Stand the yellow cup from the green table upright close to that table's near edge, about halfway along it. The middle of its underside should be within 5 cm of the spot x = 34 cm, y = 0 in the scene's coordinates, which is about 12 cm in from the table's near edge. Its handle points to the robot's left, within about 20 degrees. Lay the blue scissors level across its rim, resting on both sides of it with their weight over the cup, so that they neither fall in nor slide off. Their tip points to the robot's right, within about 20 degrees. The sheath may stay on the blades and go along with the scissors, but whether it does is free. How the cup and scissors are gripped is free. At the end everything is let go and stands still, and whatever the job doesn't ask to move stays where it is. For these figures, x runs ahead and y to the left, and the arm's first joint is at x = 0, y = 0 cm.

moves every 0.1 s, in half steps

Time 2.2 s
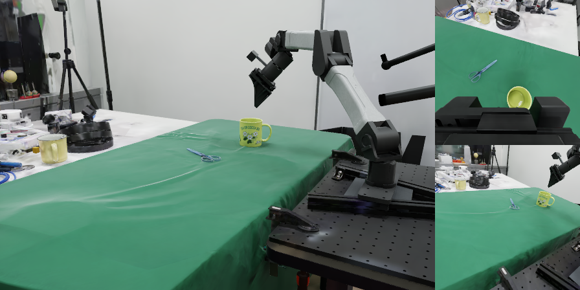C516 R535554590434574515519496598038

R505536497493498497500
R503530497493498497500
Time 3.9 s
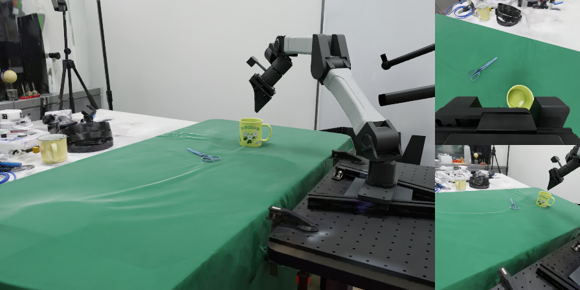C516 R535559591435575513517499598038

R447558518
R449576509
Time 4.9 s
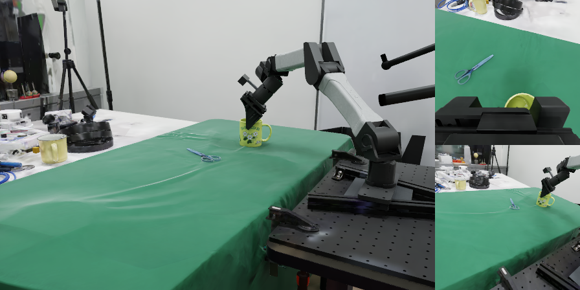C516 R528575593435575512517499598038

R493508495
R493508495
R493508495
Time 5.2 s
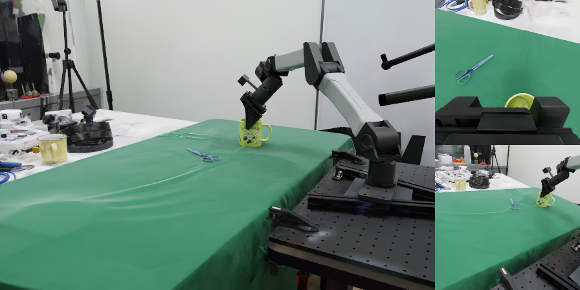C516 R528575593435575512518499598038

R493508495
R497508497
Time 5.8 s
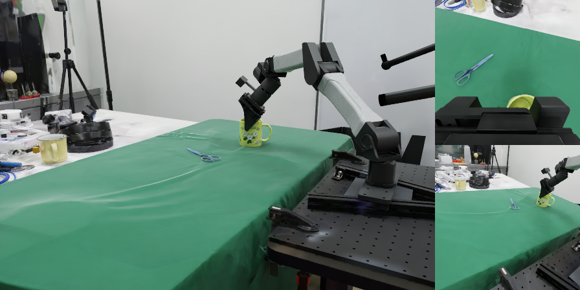C516 R527577593436576512519500598038

hold
R500498500500498500462
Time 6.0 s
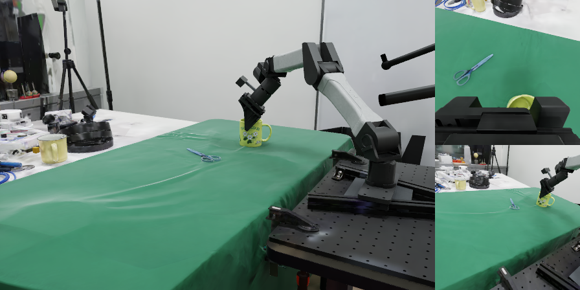C516 R527577593436576513519499598031

R500498500500498500462
R500498502500500502476
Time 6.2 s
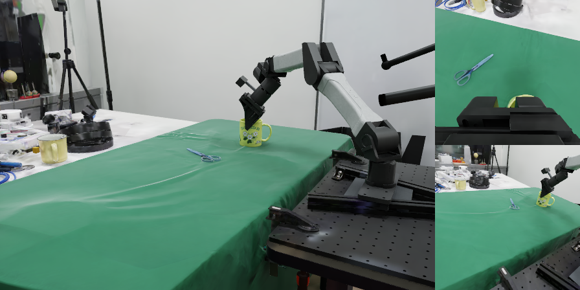C516 R527577593436576512519500598006

R500498502500500502494
R500498502500500500495
R500498502500498500495
R500492500500500502495
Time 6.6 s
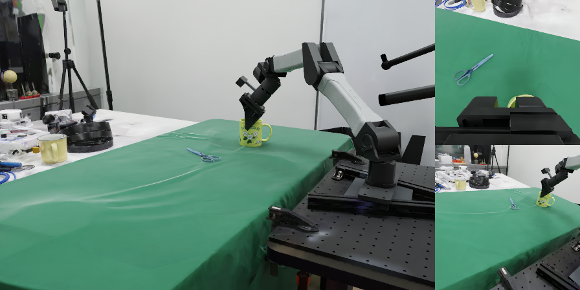C516 R527577592436576512519500598006

R500486498500502502495
R498468492500506502495
R499450488500510502495
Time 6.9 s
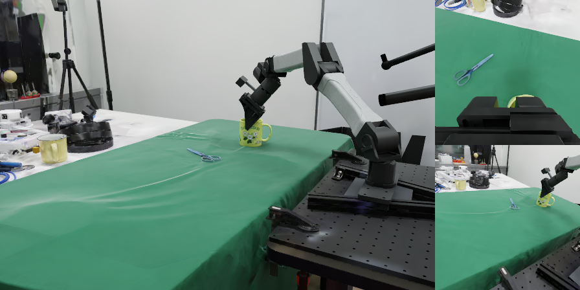C516 R527577592436576513519500598006

R496430464500528500495
R494410444502546500495
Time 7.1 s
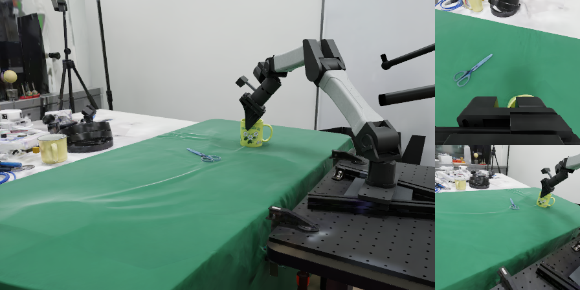C516 R528576590438577516525500597006

R490408416500566502495
R483408403505580503495
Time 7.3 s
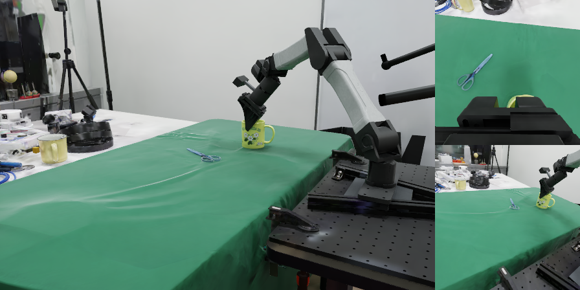C516 R527575582443578524539501592005

R487414401507592505495
R494424403507600505495
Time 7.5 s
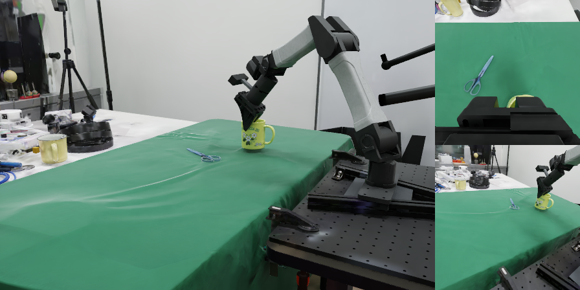C516 R524572572450579534556500583005

R501434412509604504495
R507444417511608504495
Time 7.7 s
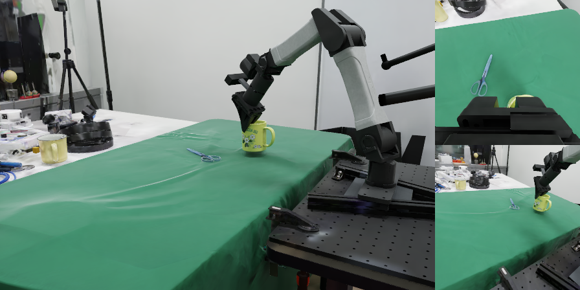C516 R523572564457581541569499573005

R508446423515610505495
R506444425518610506495
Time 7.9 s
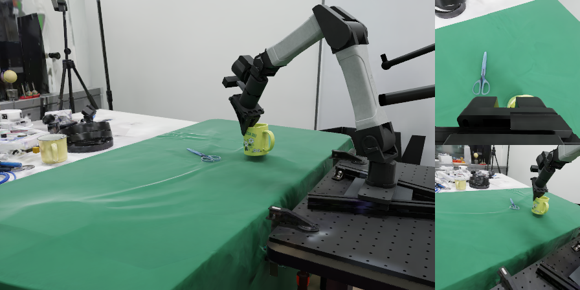C516 R522572553475583551586495550005

R508442425520610508495
R507442427525612511495
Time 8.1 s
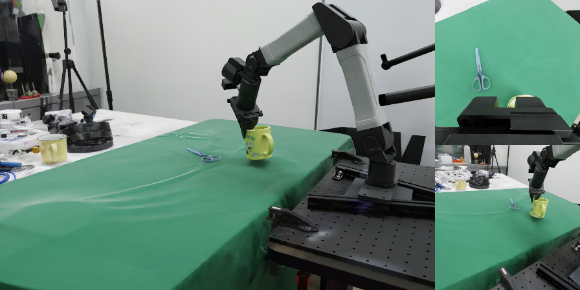C516 R522573546488584554594492534005

R503442430529612512495
R489436437534610517495
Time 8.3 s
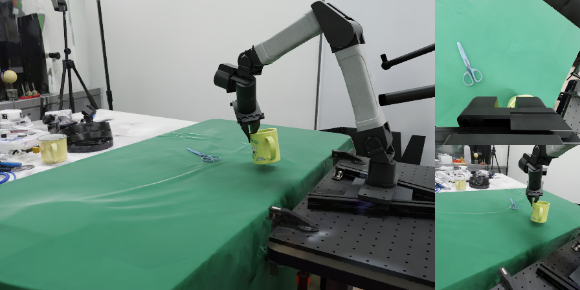C516 R527571533512583554598482504005

R468442456540602522495
R463468461538596523495
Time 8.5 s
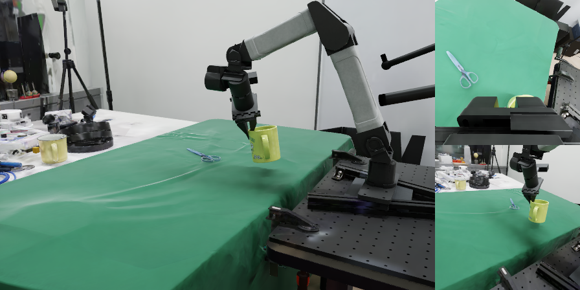C516 R525568526527579555596481480005

R469492468531582522495
R469508472529572522495
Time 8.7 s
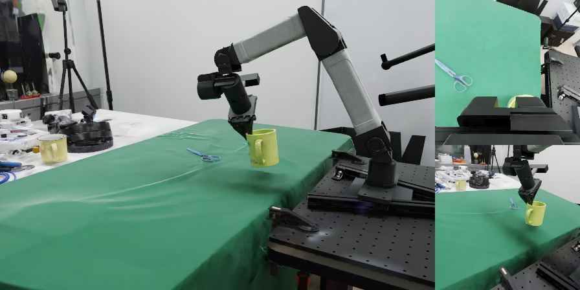C516 R525570522537577552590483461005

R470516486525552521495
R476520493520538518495
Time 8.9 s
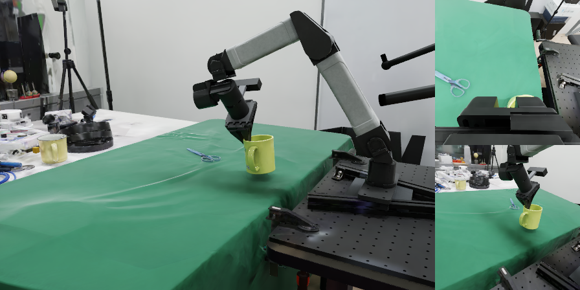C516 R523573520542575551585487449005

R482516500516524515495
R488512501512516510495
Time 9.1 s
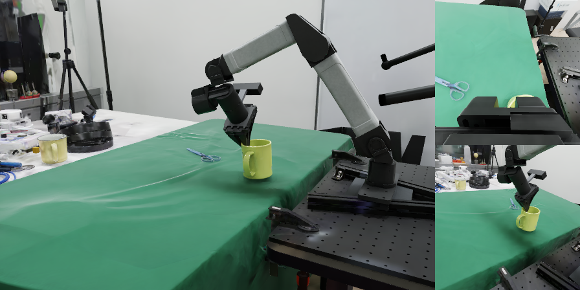C516 R522575520543575550582491443005

R492506500508508507495
R493506497505504503495
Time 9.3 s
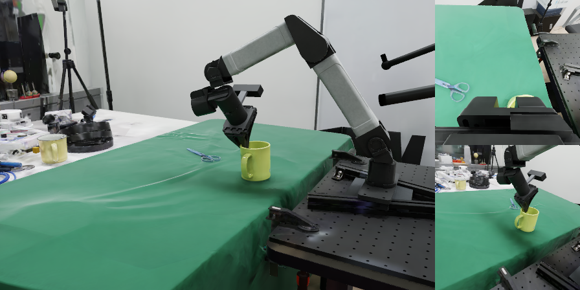C516 R522576520543575550580493441005

hold
hold
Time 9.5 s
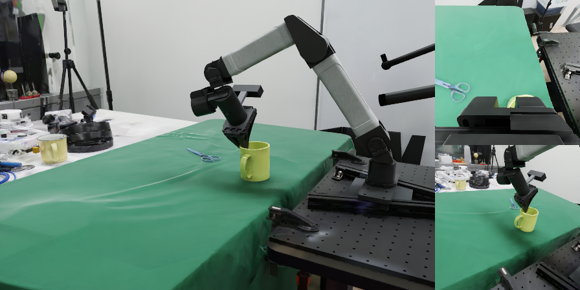C516 R521576520543575551580494440005

hold
hold
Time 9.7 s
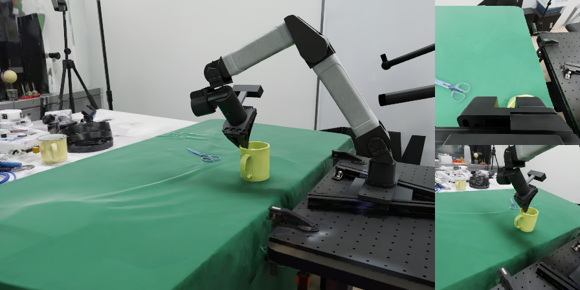C516 R521576520543575551580495440005

hold
hold
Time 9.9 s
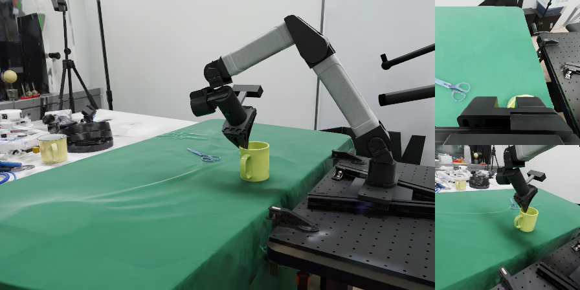C516 R521576520543575551580495440005

hold
hold
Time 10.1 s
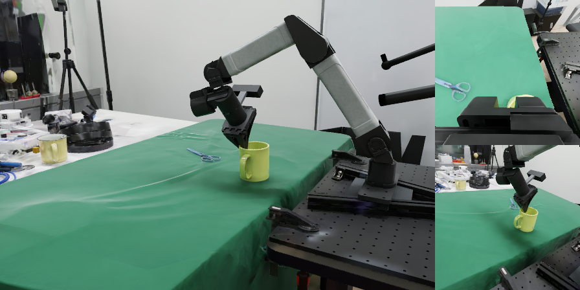C516 R521576519543575551580495440005

hold
hold
R502498502500500500529
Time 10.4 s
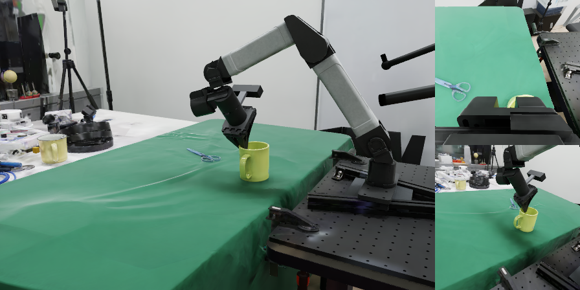C516 R521576519543574551580495440008

R502498502500500500529
R502500502500500500524
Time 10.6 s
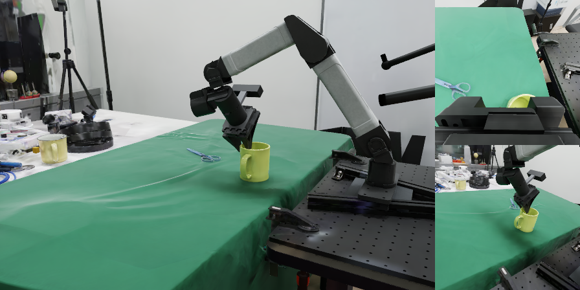C516 R521576520543574551580495440034

hold
hold
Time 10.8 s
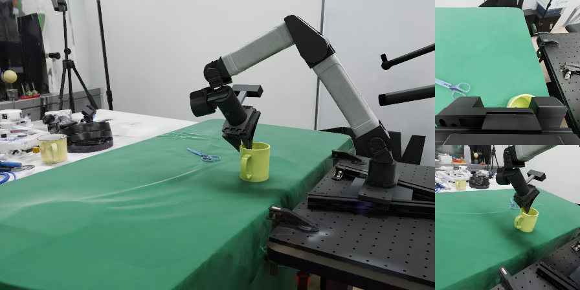C516 R521576520543574551580495440034

hold
hold
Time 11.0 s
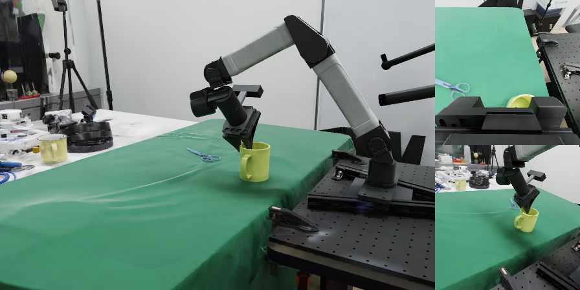C516 R522576519543574551580494440034

hold
R498490500500498502500
R498482500
R498462500500490502500
R496440501500486502500
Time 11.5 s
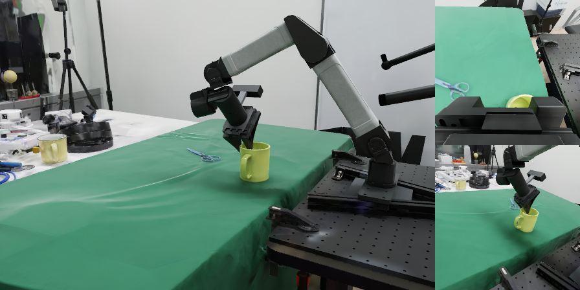C516 R522576519544574551581493442034

R493400506501472504508
R483366514502462508508
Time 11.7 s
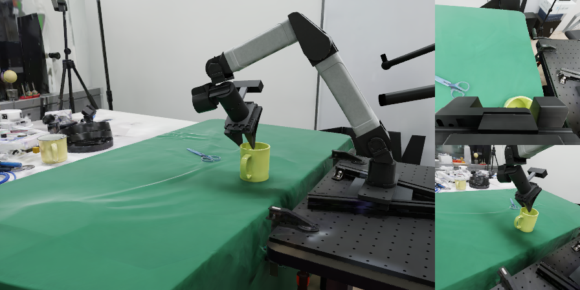C516 R523571519542574553584491446040

R456380542499440513505
R441410568496424511500
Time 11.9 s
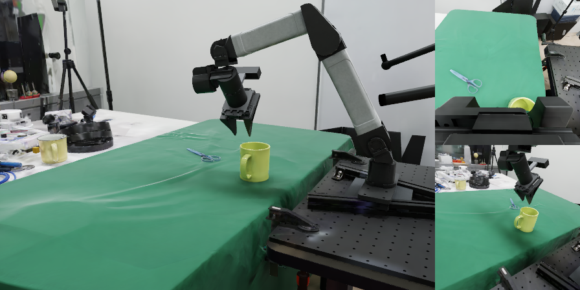C516 R517562522528576559591498459043

R442454582492412502500
R455480585487406488500
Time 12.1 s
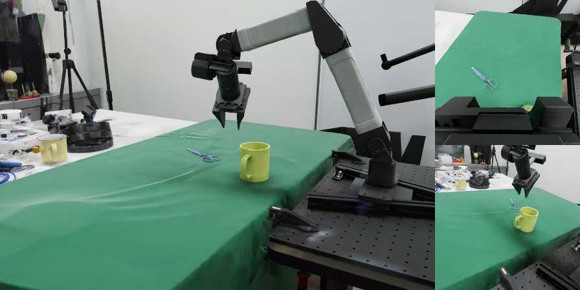C516 R510560531512576564597504477042

R460506578482400483500
R455524569481396479500
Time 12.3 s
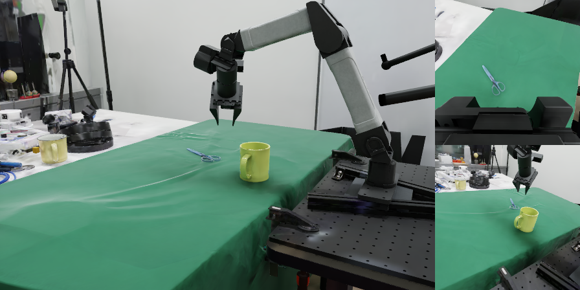C516 R506559539499578563600503499042

R452564561482400481500
R447600556482404481500
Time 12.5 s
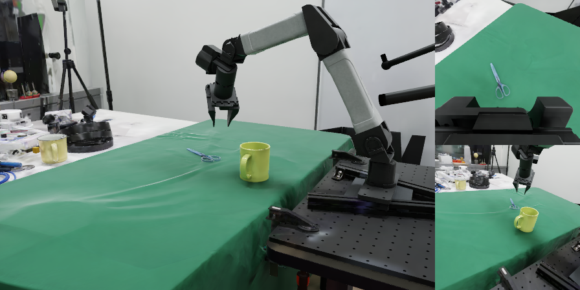C516 R502564545487580559598501520042

R454604543482418483500
R460588533485430489500
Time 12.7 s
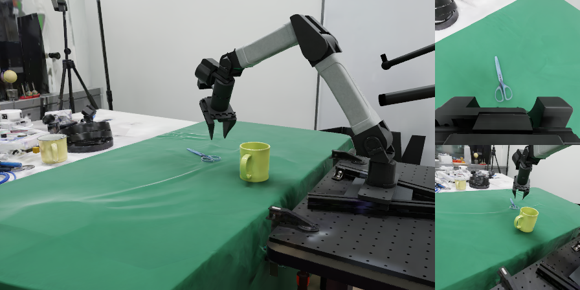C516 R500575548482584551592497538042

R463548526491448498500
R464518524497460503500
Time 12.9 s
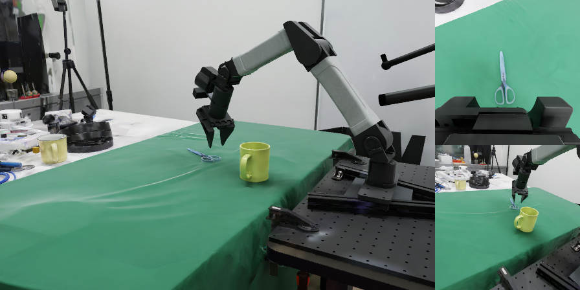C516 R499580549478586546587496549042

R471500518499474504500
R476494513499484506500
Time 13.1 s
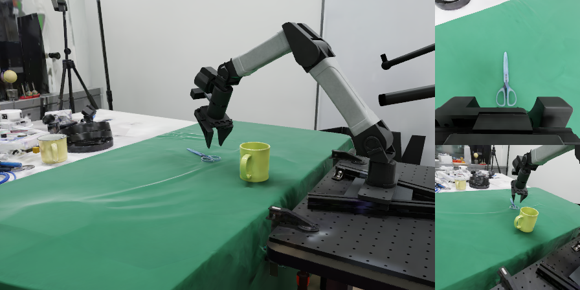C516 R498581550475586544584497554042

R482496512499492506500
R486496513499494504500
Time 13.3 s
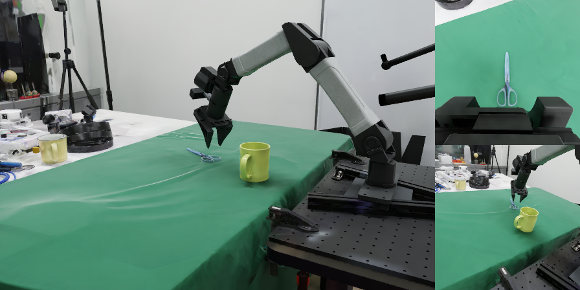C516 R497580549474586544583497555042

R486496513
R489496515
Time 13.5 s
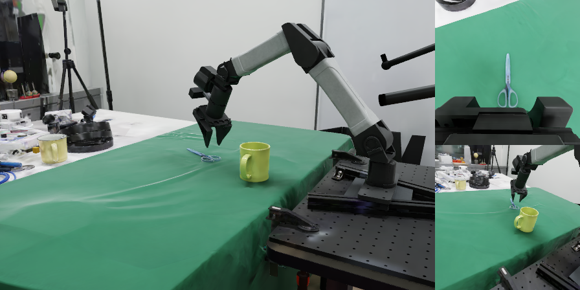C516 R496580550473586544583498556042

R494500510
R497502505
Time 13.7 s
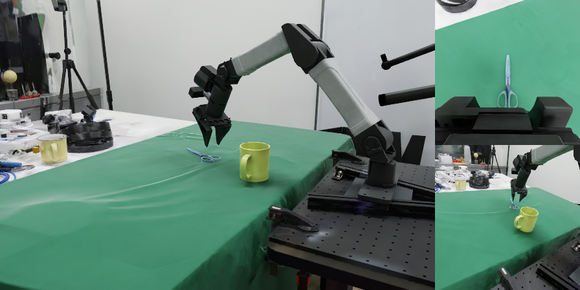C516 R496580551472586543583498556042

hold
hold
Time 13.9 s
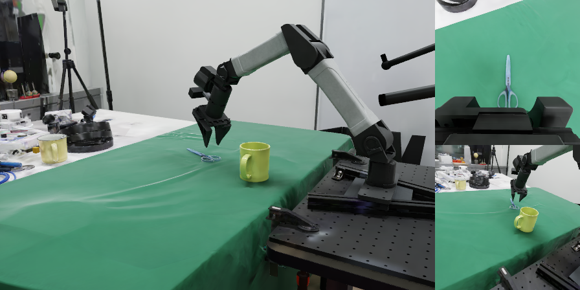C516 R496580551472586543582499557042

hold
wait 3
R491506514
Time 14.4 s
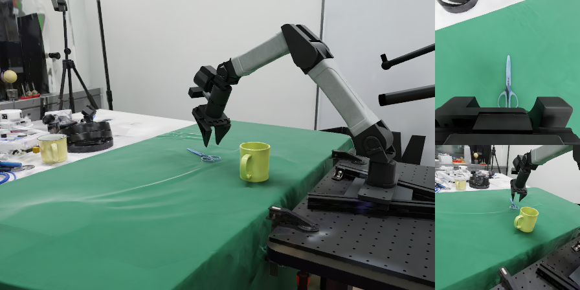C516 R495580551472586543582499557042

R482512530
R470526551
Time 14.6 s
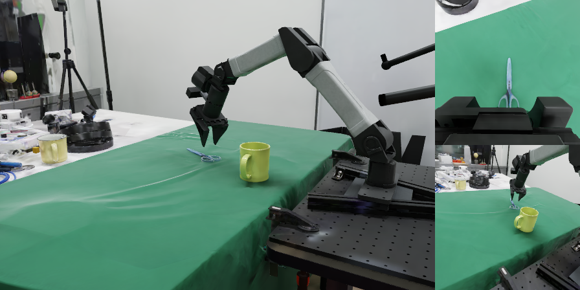C516 R493580553471585543582499557042

R466536562
R471542555
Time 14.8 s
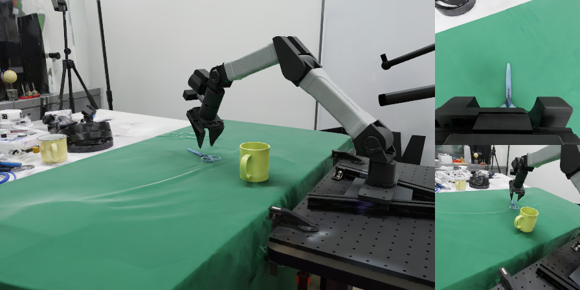C516 R490584560472586543583499556042

R478544540
R486536521
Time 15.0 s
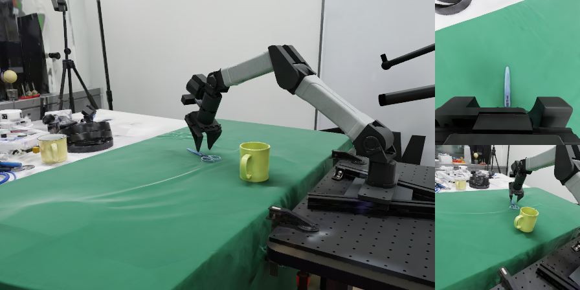C516 R488588563472586543583499556042

R490530510
R495520505
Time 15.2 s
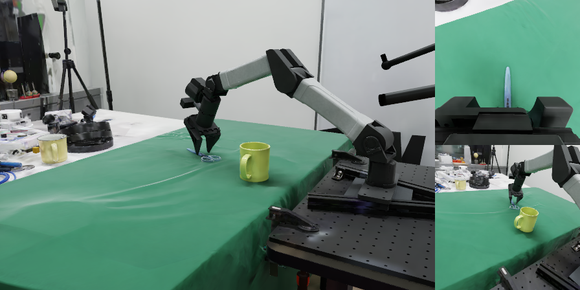C516 R488591564473586543583498556042

R497514505
R495506505
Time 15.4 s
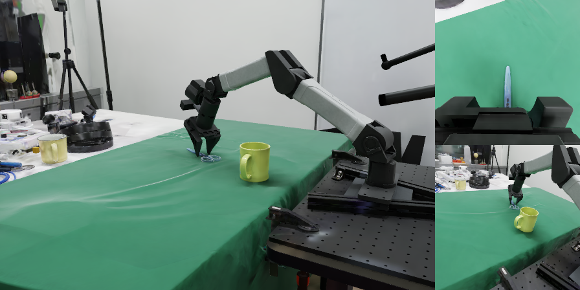C516 R488592564473586542582498557042

R495502505
R497502505
R497502505
R497502505
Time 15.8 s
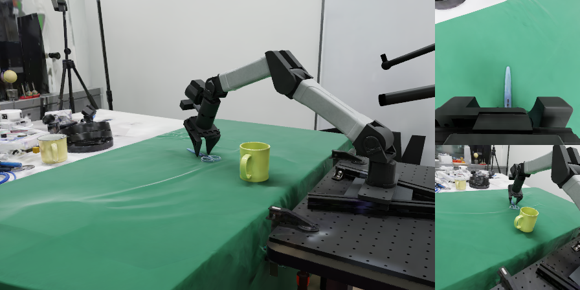C516 R487592564472586543582498557042

R499502504
hold
